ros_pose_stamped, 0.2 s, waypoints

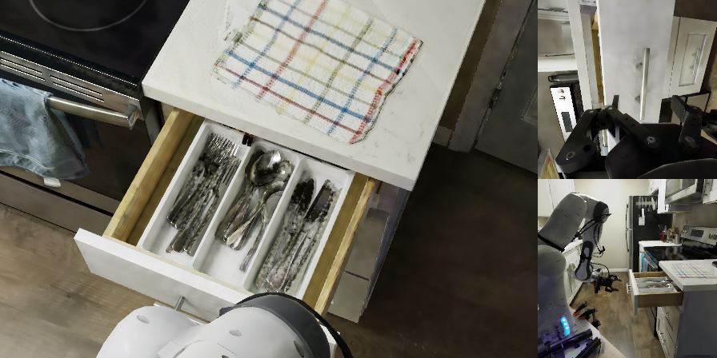R 470 75 -110, 68 -64 -34, -25 24 -94, 80. Camera 66 79 1190, 43 -16 -89, -35 -94 0
pose: {position: {x: 0.4704, y: 0.0747, z: -0.1099}, orientation: {x: -0.325, y: 0.753, z: -0.525, w: 0.228}}
gripper: {position: 0.0796}

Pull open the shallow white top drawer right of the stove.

pose: {position: {x: 0.4714, y: 0.0750, z: -0.1136}, orientation: {x: -0.325, y: 0.754, z: -0.525, w: 0.225}}
gripper: {position: 0.0800}
